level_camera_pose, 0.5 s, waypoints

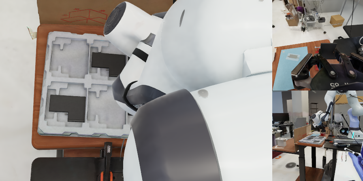R 325 724 323, 81 57 -14, -15 -3 -99, 43. Camera 851, 15 91 40, 99 -16 0
R581681331581557486485497401043

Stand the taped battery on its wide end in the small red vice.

R582683335587549489487500401004
